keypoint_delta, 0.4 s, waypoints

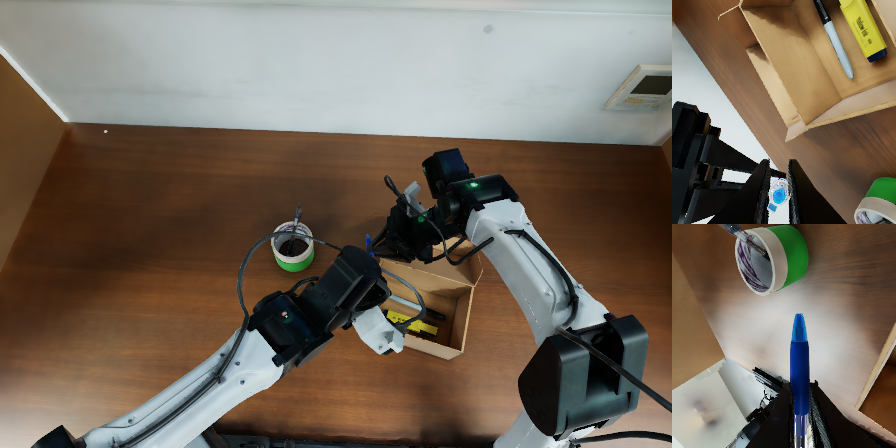R 72 660 278, -69 72 -3, 71 66 -23, 11. L 75 641 208, 54 69 48, -61 71 -34, 11. Camera 848, 0 89 45, 100 0 0

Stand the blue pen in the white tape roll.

R500500500503503499497497501 L501499501501499499495505497
